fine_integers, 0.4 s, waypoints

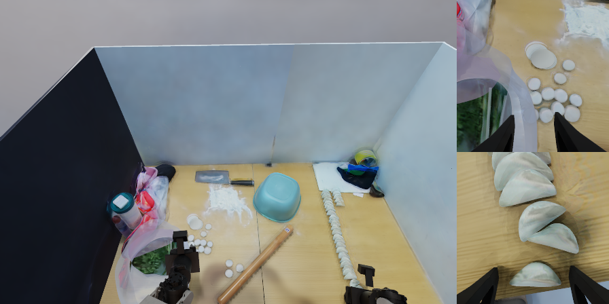R 316 -373 16, 25 -4 -97, -20 -98 -1, 65. L 450 211 125, 76 7 -64, 8 -100 0, 35. Base. Camera 157 61 927, 68 0 -73, 0 -100 0
31561,-37336,1629,30819,-3145,3955,6483,45031,21100,12541,-28113,-1155,-13095,3516,0,0,0

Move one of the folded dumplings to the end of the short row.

31708,-37727,1416,30777,-3197,4079,6502,45009,21180,12549,-28033,-1223,-13111,3588,-1,-43,13
